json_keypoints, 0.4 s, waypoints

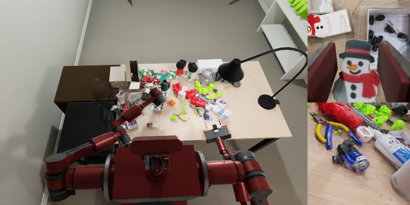R 398 -432 98, 94 -1 -35, 10 -94 32, 92. L 587 -10 86, 28 0 -96, -27 -96 -8, 32. Camera -126 21 1292, 51 -3 -86, -4 -100 1
{"right": {"points": [285.2, -430.4, 139.1, 392.0, -379.5, 79.8, 403.5, -484.7, 115.3]}, "left": {"points": [553.0, -10.6, 201.5, 580.0, -35.0, 84.3, 594.0, 14.5, 88.6]}}

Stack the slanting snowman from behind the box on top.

{"right": {"points": [285.2, -430.4, 139.1, 392.0, -379.5, 79.7, 403.5, -484.7, 115.5]}, "left": {"points": [509.0, -38.3, 201.6, 540.3, -22.8, 85.3, 526.3, 11.0, 91.9]}}
